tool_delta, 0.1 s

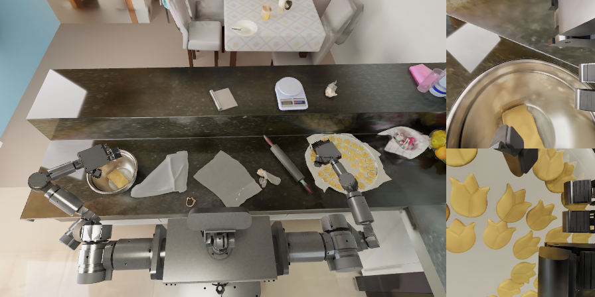R 586 1216 658, 14 99 6, -24 9 -97, 39, tips -59 -66 137, -68 -113 135, -44 -130 133, -6 -90 63. L -573 1063 535, -35 93 12, 45 6 89, 75, tips -58 71 137, -72 152 129, -52 182 130, -11 105 32. Camera 1257, 1 86 51, 100 -2 0

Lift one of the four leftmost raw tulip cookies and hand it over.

R487486504510487503503t500500500i500500500 L499500503500500501501t500500500i500500500m500499500r500500500
